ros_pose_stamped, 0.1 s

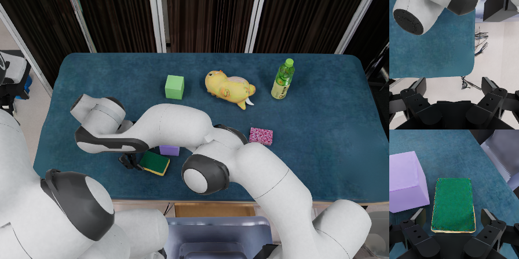R 350 252 36, -21 -61 -76, -95 31 1, 85. L 313 553 391, -1 -2 -100, -100 -3 1, 85. Camera -165 51 1151, 50 2 -87, 5 -100 0
right_pose: {position: {x: 0.3497, y: 0.2523, z: 0.0363}, orientation: {x: 0.552, y: -0.760, z: 0.200, w: 0.280}}
right_gripper: {position: 0.0849}
left_pose: {position: {x: 0.3132, y: 0.5528, z: 0.3907}, orientation: {x: 0.716, y: -0.698, z: 0.005, w: 0.010}}
left_gripper: {position: 0.0850}

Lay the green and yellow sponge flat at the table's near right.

right_pose: {position: {x: 0.3497, y: 0.2534, z: 0.0285}, orientation: {x: 0.552, y: -0.760, z: 0.200, w: 0.279}}
left_pose: {position: {x: 0.3133, y: 0.5527, z: 0.3906}, orientation: {x: 0.716, y: -0.698, z: 0.005, w: 0.010}}
